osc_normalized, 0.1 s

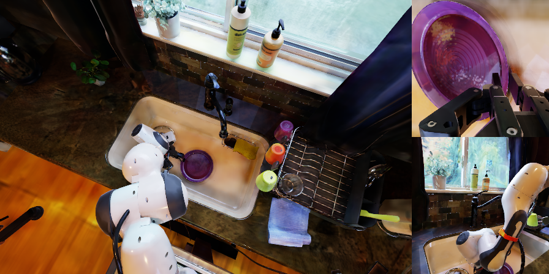R 488 273 -195, 2 -51 -86, -4 86 -51, 19. Camera 306 55 912, 31 13 -94, 41 -91 1

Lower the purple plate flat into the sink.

[0.002, 0.022, 0.054, 0.000, 0.000, 0.000, -0.29]
